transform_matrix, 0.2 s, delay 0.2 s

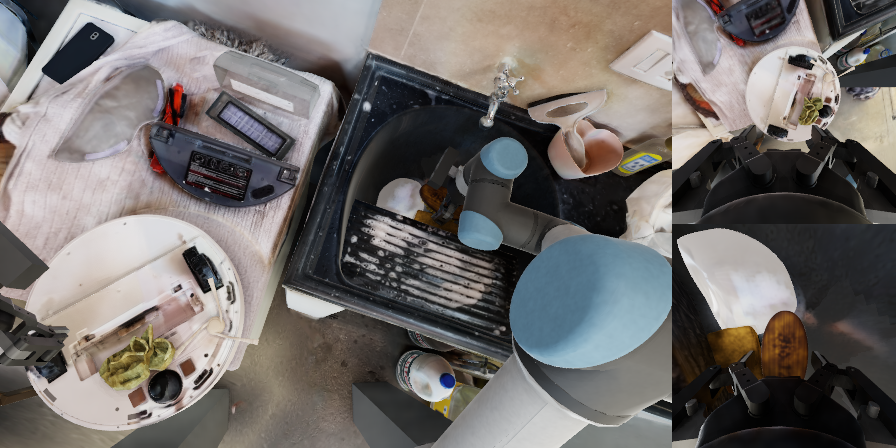R 585 -363 26, 0 0 -100, 85 -53 0, 85. L 333 305 435, -1 1 -100, -67 -74 0, 85. Camera 311 17 935, 23 -12 -97, -3 -99 12
right matrix: 0.530 0.848 0.004 0.585 0.848 -0.530 0.003 -0.363 0.005 0.002 -1.000 0.026; gripper: 0.085
left matrix: 0.740 -0.673 -0.006 0.333 -0.673 -0.740 0.007 0.305 -0.009 -0.001 -1.000 0.435; gripper: 0.085

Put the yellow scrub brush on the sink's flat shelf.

right matrix: 0.532 0.846 0.005 0.584 0.846 -0.532 0.002 -0.364 0.005 0.003 -1.000 0.028
